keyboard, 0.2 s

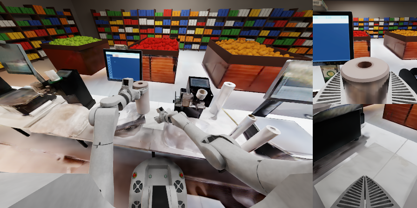R -9 735 617, -41 71 58, 82 1 58, 0. L -117 368 599, 22 28 94, 97 0 -22, 111. Base. Camera 775, 0 66 75, 100 -1 0

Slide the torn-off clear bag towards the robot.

R> a2 s3 L> d1 r2 x40
